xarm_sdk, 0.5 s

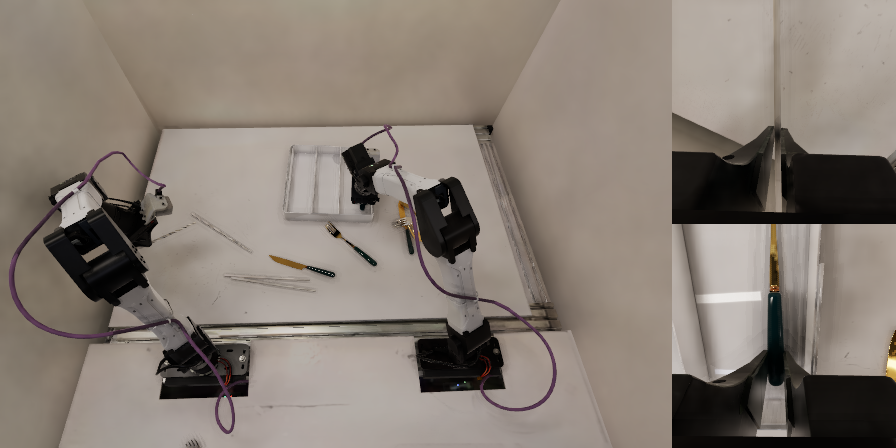R 454 -99 30, 51 -4 -86, -7 -100 1, 15. L 293 480 97, 22 -37 -90, -87 -50 -1, 5. Camera -186 10 954, 52 -2 -86, -3 -100 1
right.set_servo_cartesian([454.4, -99.4, 30.3, 179.7, -30.9, -3.7])
right.set_gripper_position(154)
left.set_servo_cartesian([293.3, 480.0, 96.8, -179.6, -25.6, -60.2])
left.set_gripper_position(55)

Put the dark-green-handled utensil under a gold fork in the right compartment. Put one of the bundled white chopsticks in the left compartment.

right.set_servo_cartesian([455.5, -98.8, 34.2, 180.0, -31.4, -3.8])
right.set_gripper_position(288)
left.set_servo_cartesian([295.3, 475.7, 97.0, -179.7, -25.6, -59.6])
left.set_gripper_position(0)
